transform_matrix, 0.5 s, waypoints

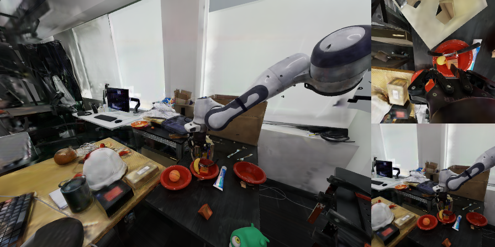R 725 71 129, 4 1 -100, -93 -37 -4, 49. Camera 324 527 565, 70 -62 -36, -66 -75 1
matrix: 0.370 -0.928 0.044 0.725 -0.929 -0.370 0.007 0.071 0.010 -0.044 -0.999 0.129; gripper: 0.049

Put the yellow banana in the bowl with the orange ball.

matrix: 0.380 -0.924 0.044 0.728 -0.925 -0.380 0.007 0.069 0.010 -0.043 -0.999 0.085
